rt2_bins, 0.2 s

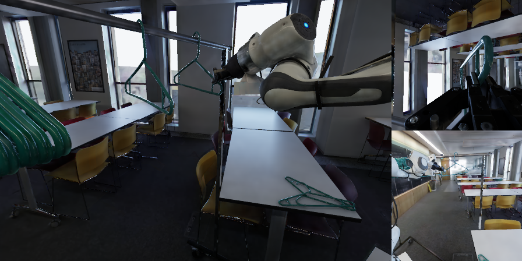R 629 236 707, 92 -4 -39, 5 100 1, 9. Camera 52 707 749, 79 -53 -30, -55 -83 1

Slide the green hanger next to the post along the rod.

0 112 160 128 128 128 132 255
